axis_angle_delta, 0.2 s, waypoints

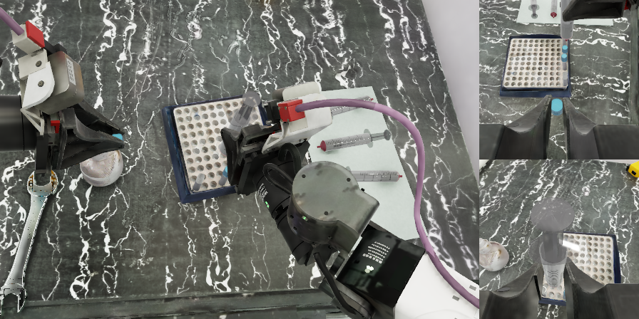R 282 -48 219, 89 42 -17, 41 -91 -9, 21. L 256 100 230, 27 -92 -28, -96 -28 -1, 14. Camera 23 15 703, 41 -13 -90, 1 -99 14

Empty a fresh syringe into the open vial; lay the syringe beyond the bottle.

right position: -0.4 2.7 -1.9; rotation: 0.48 -0.88 0.08 6.8; gripper: 0.0
left rotation: 0.58 0.44 0.69 0.1; gripper: 0.0
